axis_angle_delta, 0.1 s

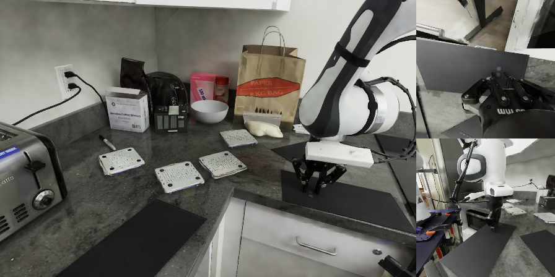R 463 -107 15, 0 0 -100, 52 86 0, 29. Camera 42 357 447, 84 -30 -46, -33 -95 3

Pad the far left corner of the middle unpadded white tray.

position: 0.1 0.0 -0.8; rotation: -0.24 -0.64 -0.73 0.2; gripper: 2.8
